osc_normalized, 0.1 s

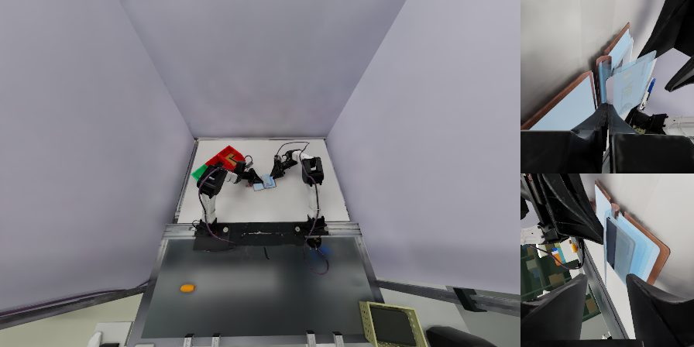R 357 -83 53, -23 88 -41, 9 -41 -91, 44. L 330 -3 26, 17 -86 -48, 12 -47 88, 1. Camera -162 13 954, 51 -1 -86, -1 -100 0

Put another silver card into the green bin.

[-0.015, 0.002, 0.012, 0.000, 0.000, 0.000, -0.03, 0.004, -0.001, 0.007, -0.007, 0.001, 0.000, 1.00]
